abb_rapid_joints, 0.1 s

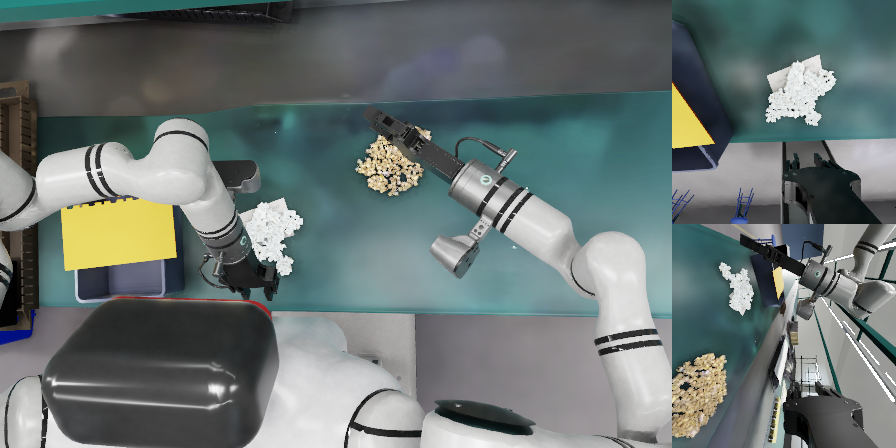R joints -12 82 -110 -98 -39 -41 -16, 335 -146 202, 60 77 -21, 12 17 98, 34. L joints -65 -103 137 87 87 93 -260, 99 57 84, -51 0 -86, -1 -100 1, 34. Camera 155 -185 843, 7 15 -99, 0 -99 -15
T_ROB_R: MoveAbsJ [-11.9,81.8,-109.5,-98.2,-39.3,-40.7,-15.5], vmax, fine, tool0;
T_ROB_R: g_MoveTo 34.0;
T_ROB_L: MoveAbsJ [-65.1,-103.0,137.3,87.3,86.6,93.0,-260.0], vmax, fine, tool0;
T_ROB_L: g_MoveTo 34.2;

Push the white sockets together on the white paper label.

T_ROB_R: g_MoveTo 35.5;
T_ROB_L: MoveAbsJ [-66.3,-96.0,134.1,93.4,82.3,98.8,-256.0], vmax, fine, tool0;
T_ROB_L: g_MoveTo 35.7;
